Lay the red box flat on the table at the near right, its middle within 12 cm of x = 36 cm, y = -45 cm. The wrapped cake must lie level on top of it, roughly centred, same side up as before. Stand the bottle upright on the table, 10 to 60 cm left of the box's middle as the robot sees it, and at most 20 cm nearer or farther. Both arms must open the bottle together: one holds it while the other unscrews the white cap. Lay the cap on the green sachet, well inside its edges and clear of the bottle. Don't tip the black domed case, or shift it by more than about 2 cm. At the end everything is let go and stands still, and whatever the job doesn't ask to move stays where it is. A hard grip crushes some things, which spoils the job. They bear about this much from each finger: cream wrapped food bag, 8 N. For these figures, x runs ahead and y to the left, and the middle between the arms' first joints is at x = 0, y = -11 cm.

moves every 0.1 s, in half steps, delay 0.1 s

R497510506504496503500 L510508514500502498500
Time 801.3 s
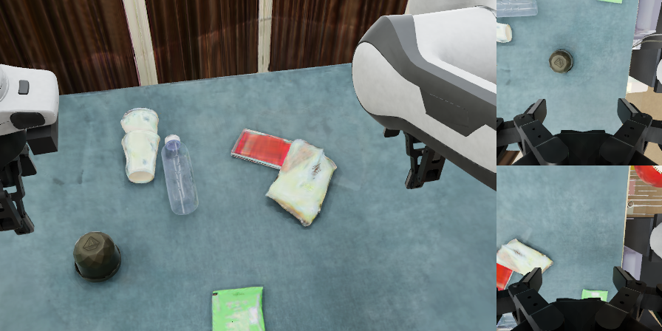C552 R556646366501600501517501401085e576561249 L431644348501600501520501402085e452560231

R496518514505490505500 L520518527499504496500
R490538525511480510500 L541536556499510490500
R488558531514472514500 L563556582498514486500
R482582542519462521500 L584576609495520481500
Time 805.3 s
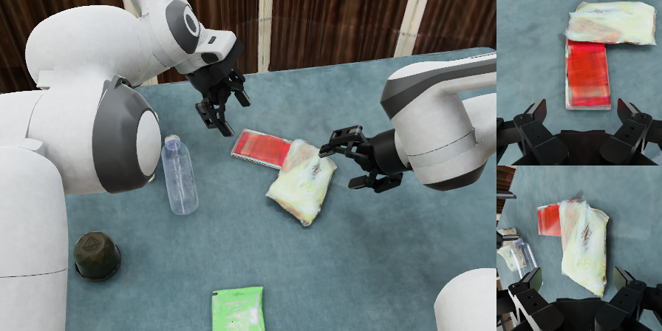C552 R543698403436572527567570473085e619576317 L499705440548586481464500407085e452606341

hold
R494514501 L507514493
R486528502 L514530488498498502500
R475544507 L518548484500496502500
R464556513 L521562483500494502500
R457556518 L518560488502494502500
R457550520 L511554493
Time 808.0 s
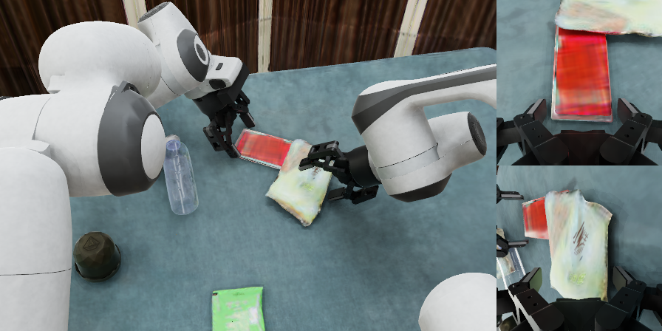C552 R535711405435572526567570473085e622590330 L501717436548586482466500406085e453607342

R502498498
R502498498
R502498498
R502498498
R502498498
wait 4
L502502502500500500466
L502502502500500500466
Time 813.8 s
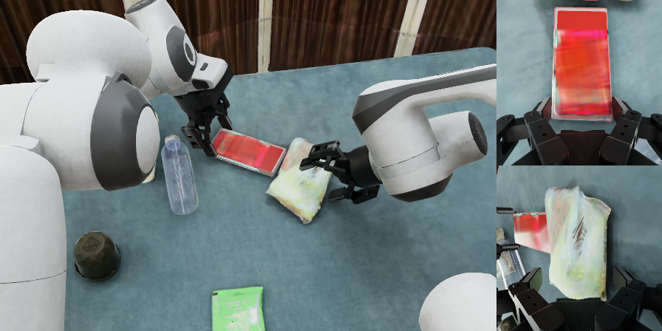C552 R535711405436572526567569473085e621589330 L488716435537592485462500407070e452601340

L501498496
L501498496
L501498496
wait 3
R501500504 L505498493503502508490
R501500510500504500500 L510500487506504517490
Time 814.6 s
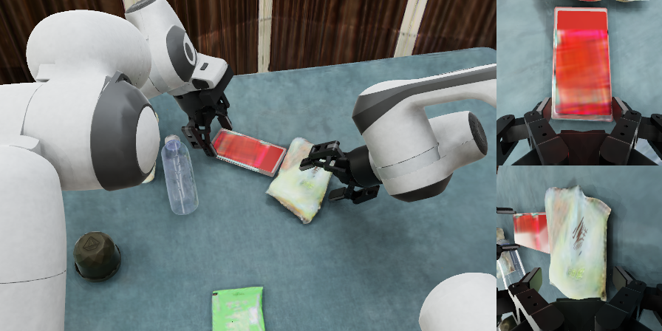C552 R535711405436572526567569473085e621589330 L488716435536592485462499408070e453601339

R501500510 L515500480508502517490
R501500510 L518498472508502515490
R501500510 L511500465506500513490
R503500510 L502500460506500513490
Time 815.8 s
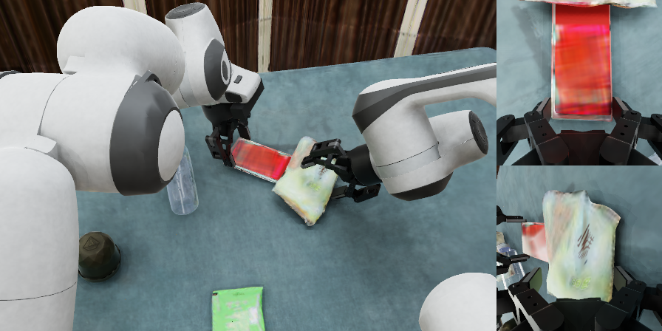C552 R536711406437572527567569472085e621589330 L499716428525596488460499408070e460595336

R496502501 L488498486503498505490
L486498488503498505490
L488498488503498505490
L488498488
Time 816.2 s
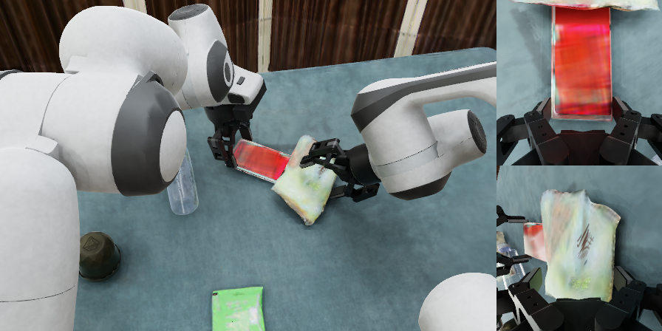C552 R535711406436572527567569472085e621589330 L499716428525596489460499408070e461594335

L488500488
L491500491
L495500493
hold
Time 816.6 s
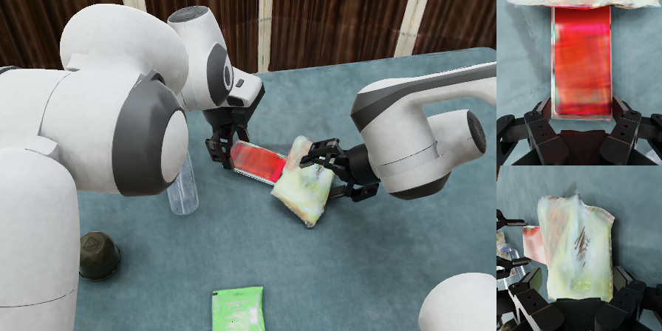C552 R535711406436572527566569472085e621589330 L497716426522597490461499408070e461592334

hold
L506500503
L505500505
L505500505
L505500505
L505500505
L505500505
L505500505
R497494494 L516500498
R496490487 L527500494
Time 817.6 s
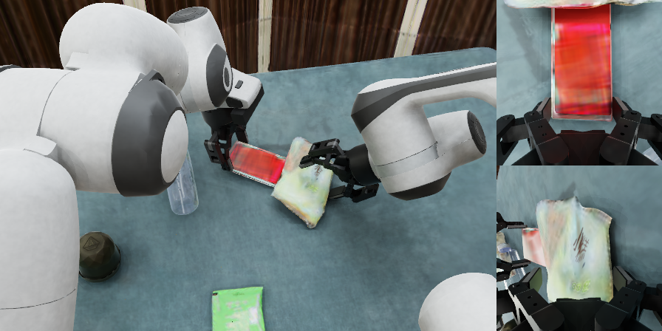C552 R535711406436572527566569471085e621590330 L497716426522597490461499408070e462592333

R493484481 L536500489
R488478474 L543500484
R489474474 L545500482
R495474475 L543500480
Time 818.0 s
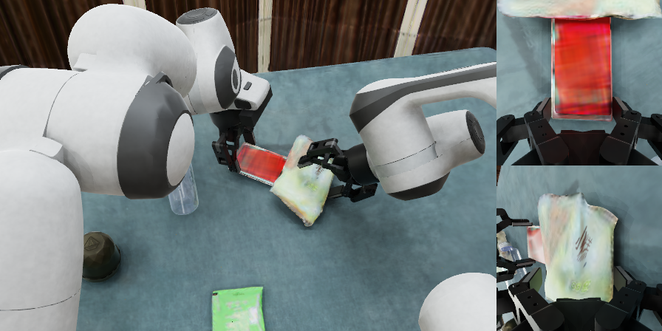C552 R534709406436572527566570472085e622589330 L502716425522597490460499408070e464592333

R503474480 L542500478
R507476481 L540500475
R509480481 L540498473
R507486479 L540498471
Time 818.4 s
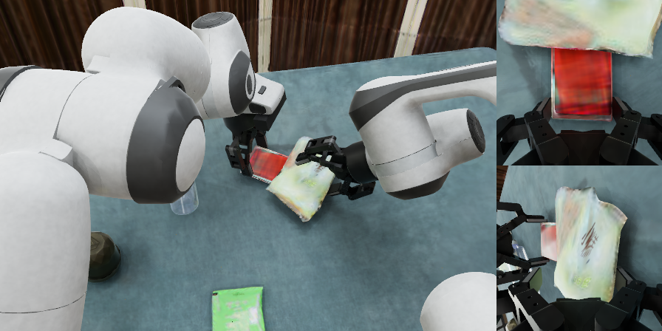C552 R533707406435570528565571473085e622589329 L508716422522597490460499408070e466592332

R507490479 L540496471
R507492479 L538494471
R507492479 L538492471
R507492479 L538492471
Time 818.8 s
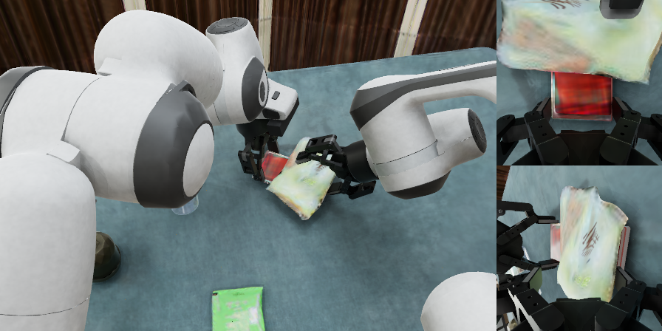C552 R533707406435570528565571473085e622588328 L514717420522597490460499408070e468592331

R507492481 L536490471
R508494485 L534490473
R505496491 L523490479
R503498496 L512490486
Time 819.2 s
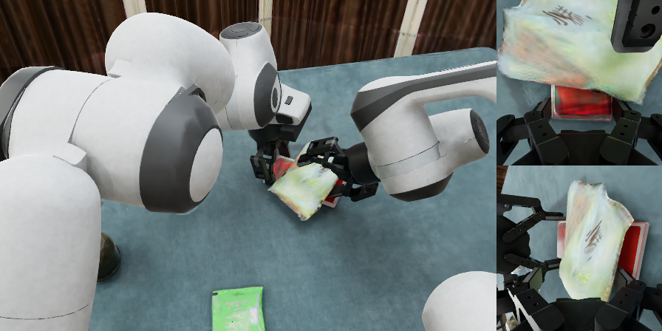C552 R534706403436572528567570473085e621586327 L520717417522597490460499408070e470591331

R515496494 L503490490
R530494488 L499490492
R555470480 L499490492
R575446470 L499490492
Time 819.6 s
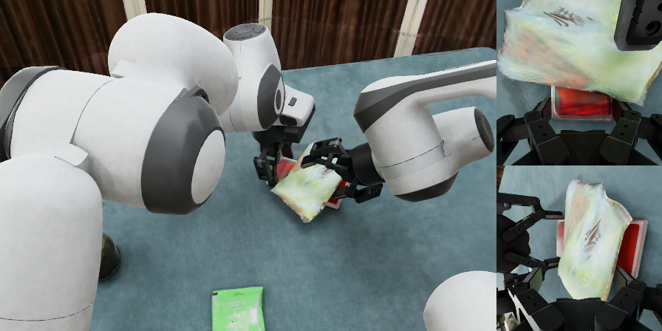C552 R537705402436572527566569471085e621582321 L520717416522597490461499408070e470591330

R592420464 L499492494
R603406458 L499494496
R597414457
R586426460499498492500
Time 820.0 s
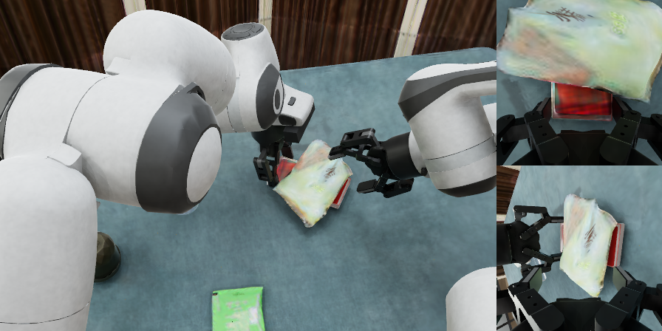C552 R552689396434570528564571472085e617570302 L520715415523597490461500408070e470589330

R565448471499498492500
R547460482501498494500e475476434 L502504502
R527472498 L504504503
R513478508 L502502502
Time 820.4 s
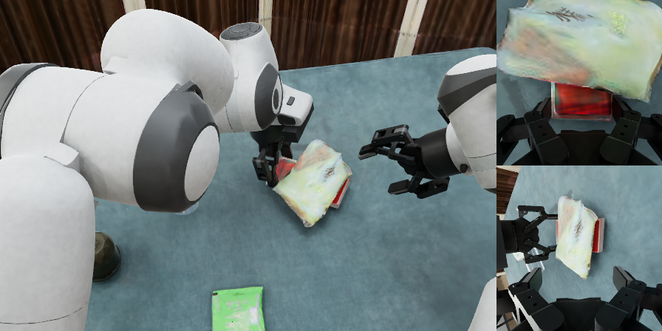C552 R558685391436573526566569469085e611563291 L520715415523597490461500408070e469589329

R506482515506498499500 L502504502
R504484517506496499500 L502504502
R503482519506496499500 L502504502
R503482519506498501500 L502504502
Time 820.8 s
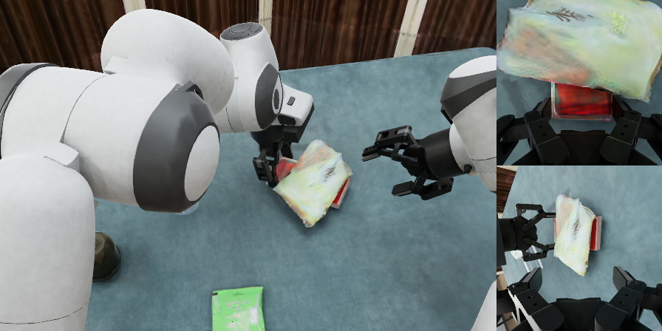C552 R559685390437573525567568471085e610563290 L520715415523597490461500408070e469589329

R503482519506500503500 L502504502
R502486514506500503500 L502504502
R499490508 L502504502
R495492503 L502504502
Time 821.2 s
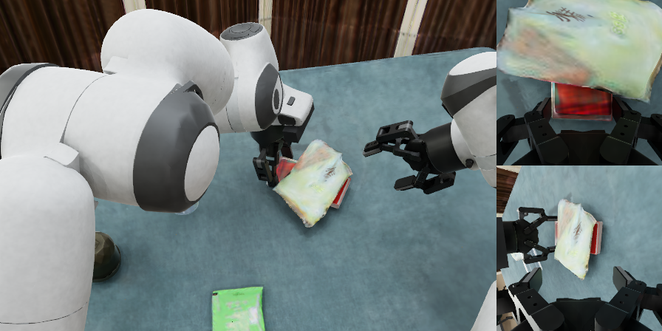C552 R560684392437574526568568472085e611563290 L520715415523597490461500408070e469589330

R494494501 L502502502
R496496499
hold
hold
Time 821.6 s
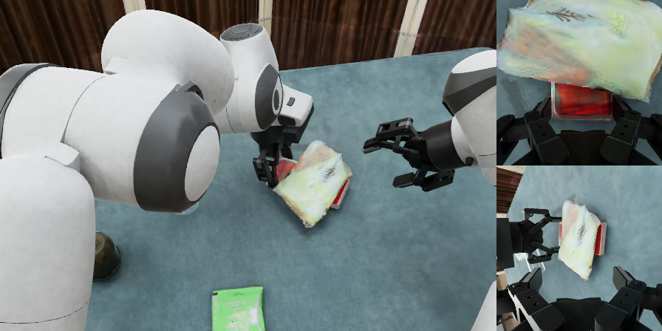C552 R559682393436572527567569473085e612564289 L520716415523597490461500408070e469589330

R501504496
R501506496
R501506496
R501506496
R500506498
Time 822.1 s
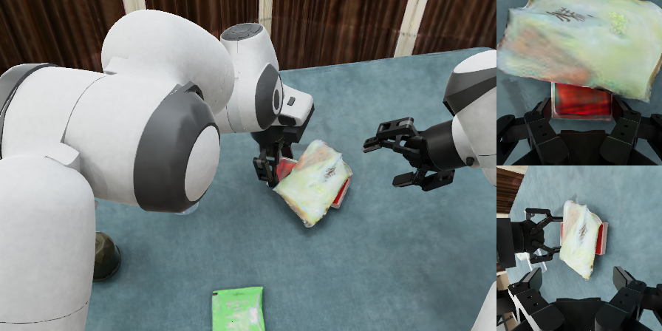C552 R559682393436572527566570472085e612564289 L520716415523597490461500408070e470590330

R502504498
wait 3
R510494512 L500484500
R519486523 L502468498
R536470545 L514456488
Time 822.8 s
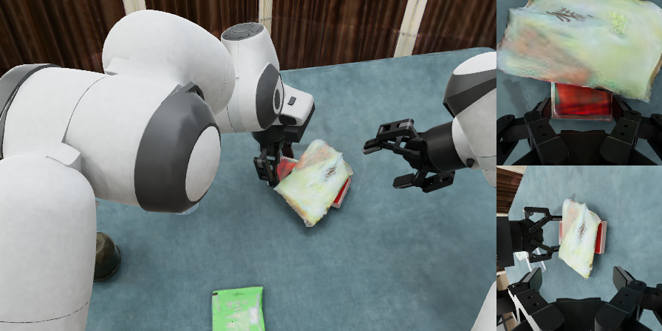C552 R560683393436572527567569473085e612564289 L520715416523597491461500408070e470589329

R552454564 L524446475
R562444577 L545452454
R569440584 L562462436
R564446580492500497500 L580474416
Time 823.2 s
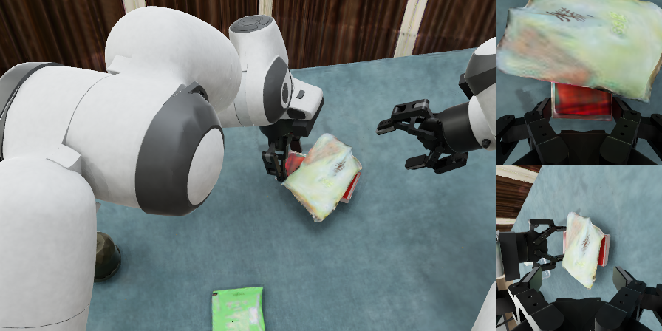C552 R567675402434569529565572474085e613564289 L527710414524597491460501408070e472588327

R556452575493500495500 L591484402
R540464560493498493500 L593488398
R528472546493498491500 L593488400
R514482528493498493500 L579488410
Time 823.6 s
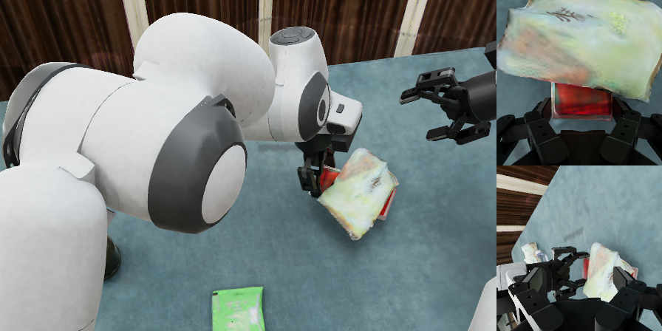C552 R576669411434569530564572474085e612564292 L547710400524596489460500408070e478586323

R506490517493498493500 L565486422
R501494508493498493500 L543500439
R499494506493498493500 L527512453
R499494506493498495500 L506524471
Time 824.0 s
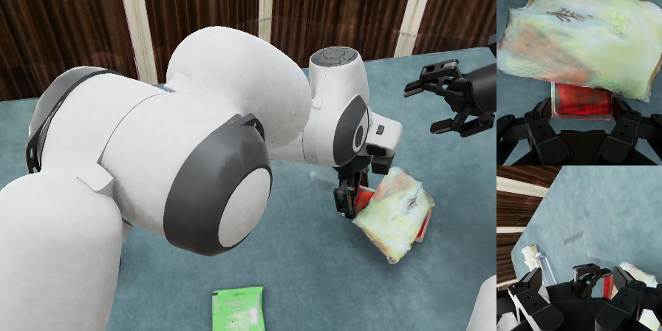C552 R576669412434569530564572474085e611564294 L556711392524596489460500408070e482586320

R499494506493498495500 L494534483
R501494508495498493500 L489536490
R501498506497500494500 L489534494
L491522495
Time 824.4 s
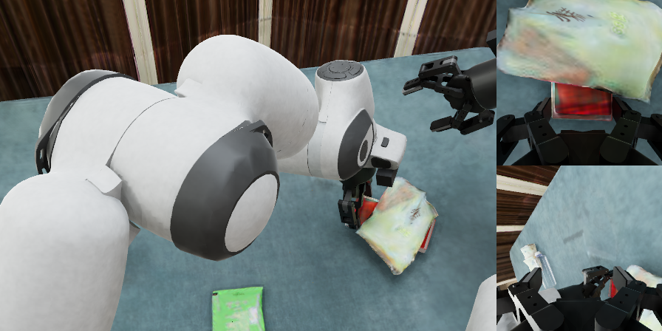C552 R576668413436572527567569472085e609563295 L556716390523597489461499408070e484587321

L492510497
L494500497
L496496497
R496496499 L496496497
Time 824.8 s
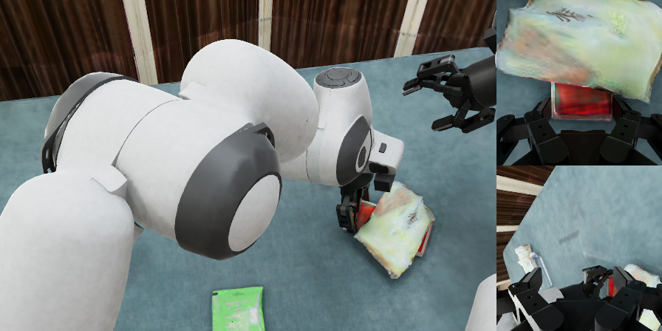C552 R576668413438574526568568472085e607562296 L556717390523597489461499408070e484588321

R496496499 L496496497
R496496499 L494496497
R496496499 L495496495
R496496499 L493496495
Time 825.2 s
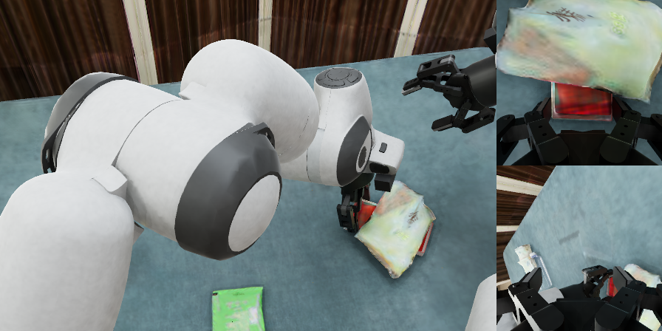C552 R576668413437573527568568472085e607562296 L556717390524597490461500408070e484588321

R498496500 L492496497
R496498499 L492496497
R496498499 L492494497
R494498499 L494494497
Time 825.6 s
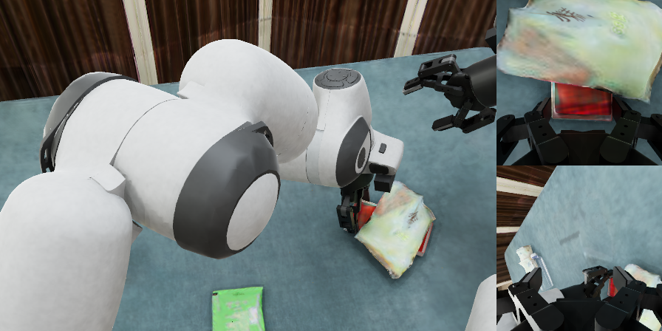C552 R577668413437573527567568471085e607562296 L556717390524597490461500408070e483588321

R496498499 L496496497
hold
hold
hold
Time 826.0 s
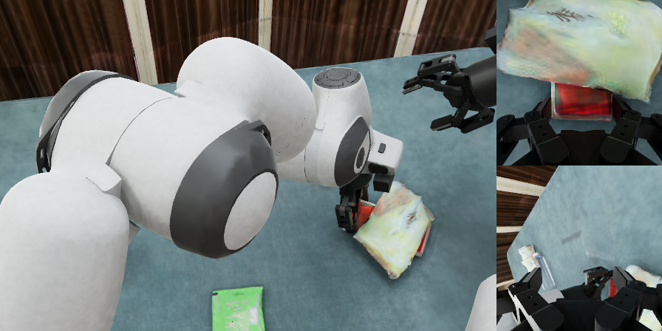C552 R576668413436572527566570471085e608562295 L555717389523597490461500408070e483587321

hold
hold
hold
L502502502500500500515
L502502502500500500515
